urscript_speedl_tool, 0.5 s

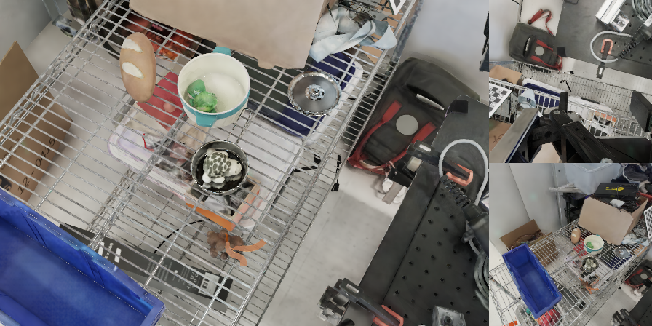R 278 493 384, 24 96 14, -27 21 -94, 66. Camera 866, 0 91 42, 100 0 0

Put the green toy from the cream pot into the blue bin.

speedl(in_tool([-0.239, 0.004, 0.085, -0.13, -0.10, 0.13]), a=5)
rq_move(104)
